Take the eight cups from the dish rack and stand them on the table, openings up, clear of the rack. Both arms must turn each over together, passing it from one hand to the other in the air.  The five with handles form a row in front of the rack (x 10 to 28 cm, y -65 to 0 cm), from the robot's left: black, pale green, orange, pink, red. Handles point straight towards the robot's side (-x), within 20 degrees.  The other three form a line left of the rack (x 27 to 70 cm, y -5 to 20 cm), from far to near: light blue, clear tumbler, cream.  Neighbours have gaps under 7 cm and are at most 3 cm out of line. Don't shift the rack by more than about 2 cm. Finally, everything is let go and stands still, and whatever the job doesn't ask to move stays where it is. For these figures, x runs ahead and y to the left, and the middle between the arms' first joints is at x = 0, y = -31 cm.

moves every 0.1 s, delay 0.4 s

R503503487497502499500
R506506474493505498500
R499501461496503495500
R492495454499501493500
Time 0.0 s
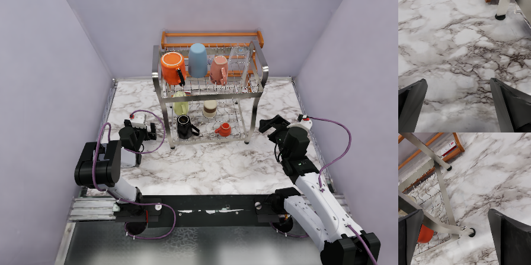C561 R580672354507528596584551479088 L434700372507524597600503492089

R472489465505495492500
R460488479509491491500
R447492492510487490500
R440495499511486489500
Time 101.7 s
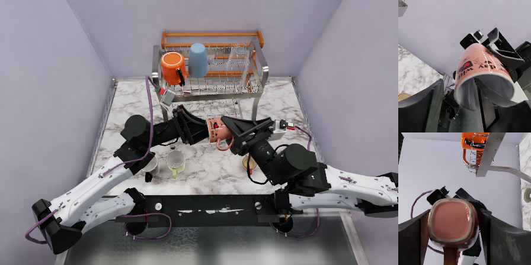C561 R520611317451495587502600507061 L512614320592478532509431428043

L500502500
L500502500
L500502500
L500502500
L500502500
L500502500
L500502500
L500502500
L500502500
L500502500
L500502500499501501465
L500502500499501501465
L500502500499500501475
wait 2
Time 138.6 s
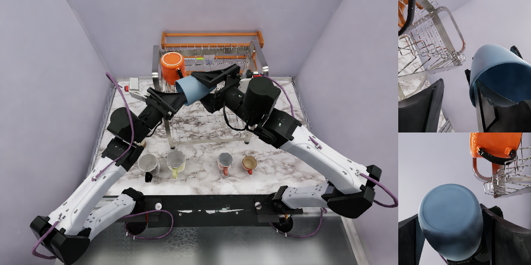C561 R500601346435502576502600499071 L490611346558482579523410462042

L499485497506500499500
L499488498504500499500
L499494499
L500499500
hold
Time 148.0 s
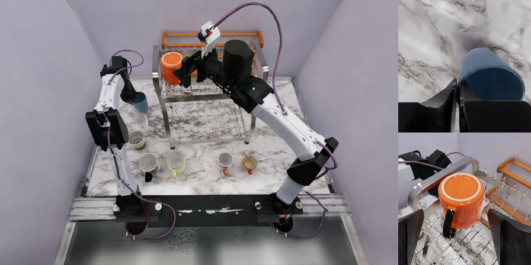C561 R489605374422502563563502578087 L414687399477591535583499556006

R481517519496501496500 L498522497495500498495
R484519516496501496500 L499518497496500498495
R485520514496501497500 L499517497496500498495
R489522510496501496500 L500517497496500498495
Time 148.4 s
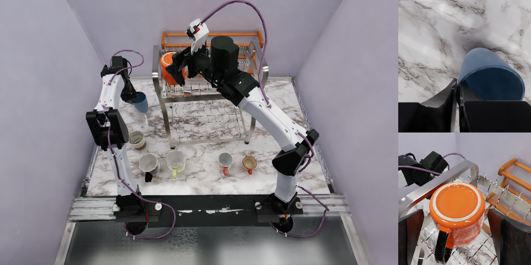C561 R482607381423503564564502577087 L414689400477591534583500556006

R491521507496501496500 L500517497496500498495
R493518506496501496500 L500516497497500498495
R494517505497501497500 L500512497
R494518505496501497500 L500506498
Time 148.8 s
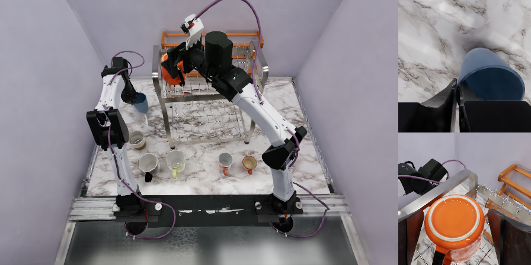C561 R479607384423502564564502577087 L414689400477591534583500555006

R493520505496501496500
R494519505496501496500
R495517505497501497500
R498509502
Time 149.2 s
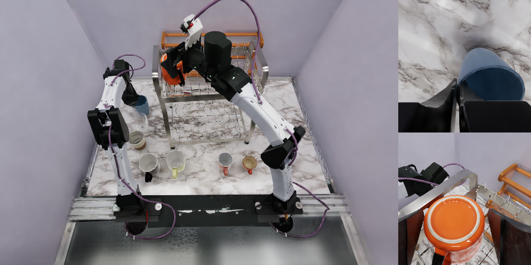C561 R479607385423502564564502577087 L414693399478592531583501555006

R502498500
R502495499
R502495499
R502495499
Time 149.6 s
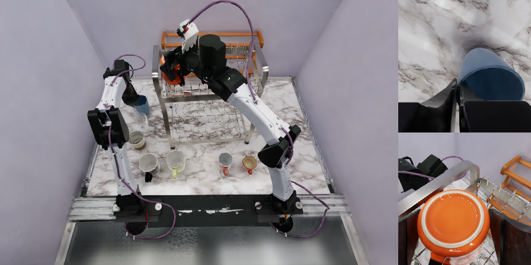C561 R477613386424508564565502576087 L414693399479592532584500555006

R502495499
R502495499
R501495499
R502495499
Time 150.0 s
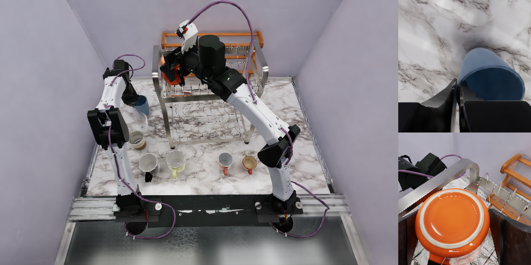C561 R477613386424508564565502576087 L414693399479592532583500555006

R502494499
R502494499
R502492498
R502490498
R502491498
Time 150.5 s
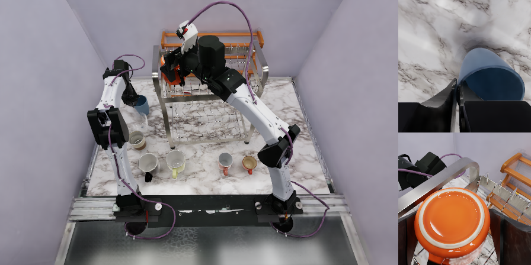C561 R477614386424508564565502576087 L414693399479592532583500555006

R502492498
R502494499
R501495499
R501498500
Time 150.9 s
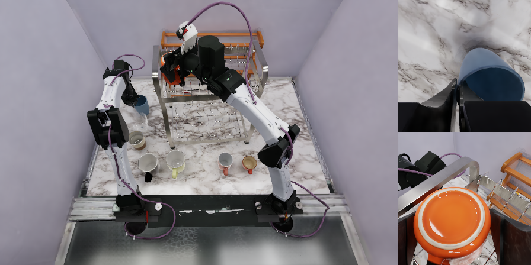C561 R477614386424508564565502576087 L414693399479592532583500555006

hold
hold
hold
R499501500499499500460 L500500500500500500531
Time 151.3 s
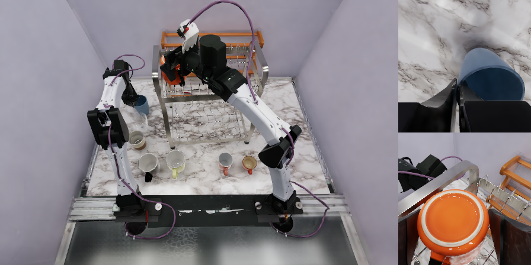C561 R478612386424506564565502576087 L414693399479592532583500555006

R499501500499499500460 L500500500500500500531
R499501500499499500460 L500500500500500500527
R499501499499499500460
R499501499500499499460
hold
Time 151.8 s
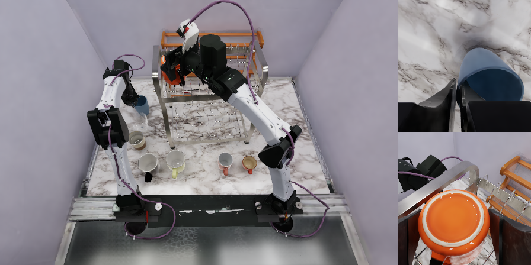C561 R478612386424506564565502576085 L414693399479592532583500555034

hold
R498501501 L500498500
R497500502501500501490 L500496499
R500480500506500506490 L500489499501500501500
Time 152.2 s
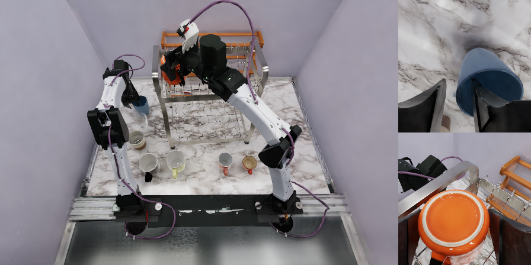C561 R478612386424507564565502576085 L414693399479592532583500555036

R502459498511500512490 L500481499502500501500
R504456498512499513490 L501474498503500501500
R505454498512499514490 L503469496504501500500
R512453497511497515490 L506462493506502500500
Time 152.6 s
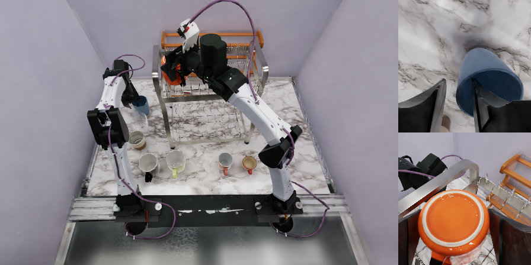C561 R478612385424508564565502576085 L414693399479592532583500555036

R519452496510496515490 L508454491508504499500
R540443496509496517490 L513433485514508499500
R559431495508496519490 L519419478518511499500
R574421490506497523490 L526417467520515499500
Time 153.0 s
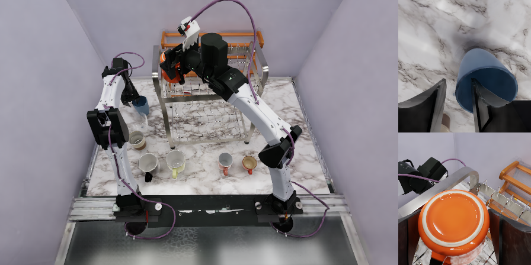C561 R478609386423503564564502577085 L414690400478592533583500555036

R580414485505498525490 L530418464522517499500
R570420475502498528490 L535429460523520499500
R556432468499497528490 L540438459523522499500
R543449462494496528490 L546448456523524499500
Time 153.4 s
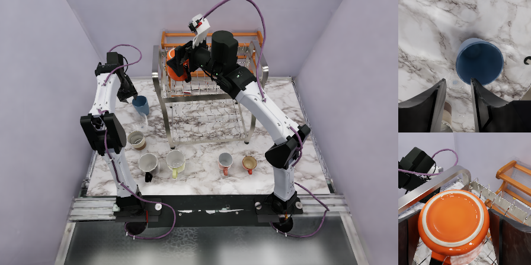C561 R490605389422500563563509578085 L416671394482587546586492550036

R537461462490496527490 L549451455524526499500
R534470460487496528490 L550455454525526499500
R536472461486498529490 L551457453525527499500
R535475458485499530490 L553461454526527499500
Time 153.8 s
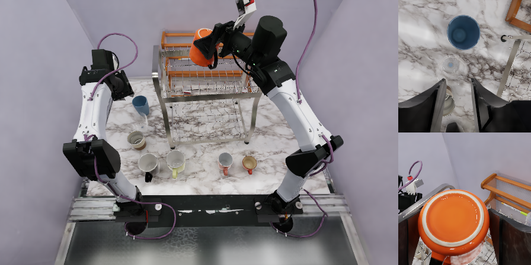C561 R511588384426486566562525575085 L425652379491575565593483532036

R532475456485499530490 L554464454526527499500
R529481455485499531490 L556467457527527499500
R527487458484500531490 L556467459527527498500
R525497464482501530490 L558466466528526498500
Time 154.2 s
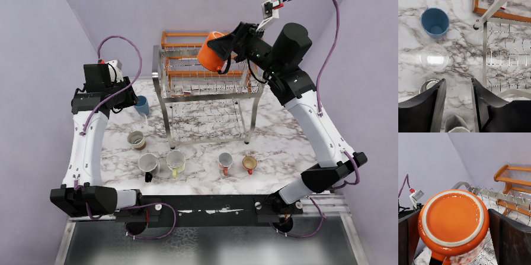C561 R519587373428484568553551568085 L439640363508559580597477506036

R523503469481502529490 L559466471529525498500
R520510474481502529490 L563467477529526497500
R518516476481502529490 L564467481529525497500
R515524481480503528490 L566466487529524496500
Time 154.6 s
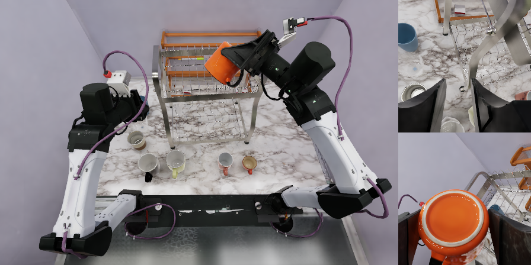C561 R526587358431482570538573556085 L454631348530538588595478476036

R512528483479503527490 L568466489529524495500
R510532487479503525490 L569467489529523494500
R510535489478504524490 L570467488528523494500
R509535492480504521490 L564471490525520494500
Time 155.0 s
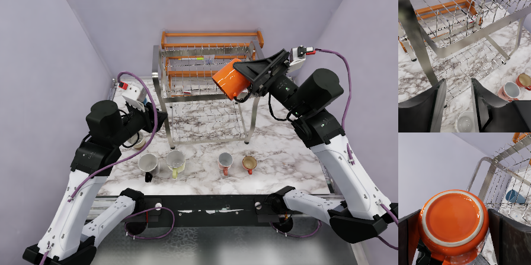C561 R532596348436486575523590536085 L476624339558516580582485444036

R507534493482504518490 L557473490522517494500
R504526496487503513490 L541483493516512495500
R503520498491502509490 L529490493511508497500
R501510501495502507490 L515493495507505497500
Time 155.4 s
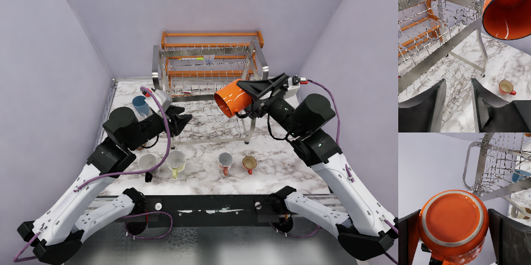C561 R534609342439494579508599514085 L498617334578497563563498422036

R501504502498502506490 L509497496505503498500
R501500503499502505490 L505498497504502499500
R501499503500501505490 L505499497503502499500
R501499503500501504490 L505501497
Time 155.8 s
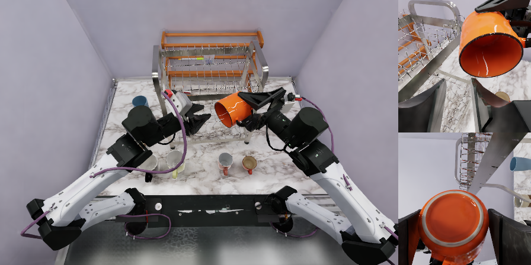C561 R534617339440500580502600502085 L508615334583490555555504417036

R501498503501501504490 L505501497
R500497502501501504490 L504502497
R500495502502501504490 L503502498
R501492501503501503490
